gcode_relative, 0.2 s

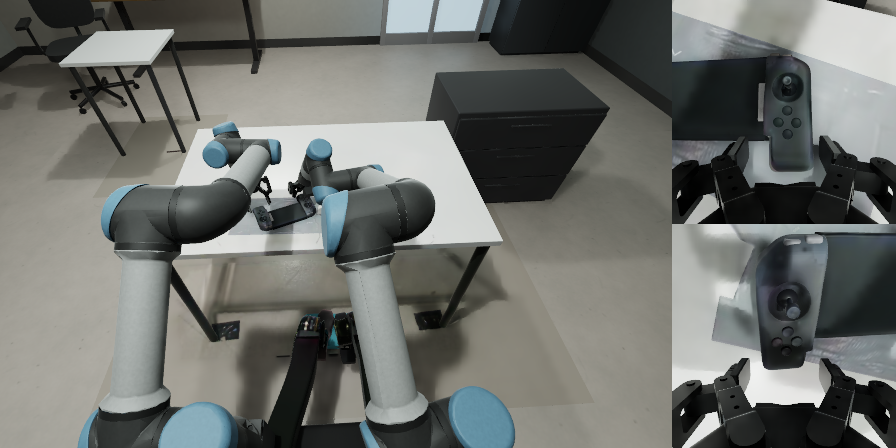R 813 93 39, 34 26 -91, -37 92 12, 62. L 751 253 40, -30 -25 -92, -37 92 -12, 63. Camera -115 9 894, 66 -3 -75, -5 -100 -1

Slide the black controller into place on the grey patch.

T1 G91 G1 X0.1 Y-0.2 Z-2.2 A0.0 B0.0 C0.0 S62.3
T2 G91 G1 X0.2 Y0.1 Z-5.4 A0.0 B0.1 C0.0 S62.4
